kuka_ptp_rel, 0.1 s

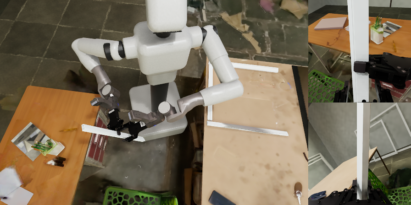R joints -58 42 9 -133 56 -35 -8, 357 -308 255, 98 3 18, 12 -86 -50, 18. L joints -78 9 97 -94 -72 17 3, 356 -280 215, 13 -90 -41, -99 -10 -9, 53. Camera 616 -180 1151, -39 9 -92, 22 98 0

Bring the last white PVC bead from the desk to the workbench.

R: GRIP(0.0)
L: GRIP(49.5)
